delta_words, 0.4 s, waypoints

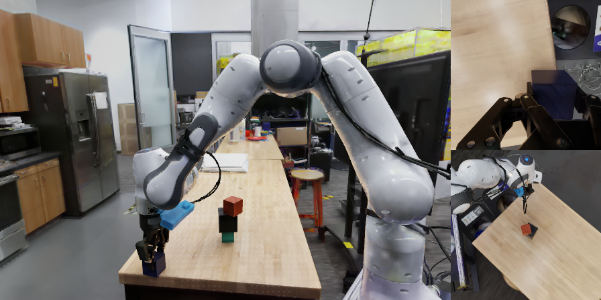R -210 492 740, 2 100 0, -33 1 -94, 50. Camera 529, 0 20 98, 100 0 0

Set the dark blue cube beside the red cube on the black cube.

R left 2 up 29 away 4 cw 1 tipleft 1 close 40
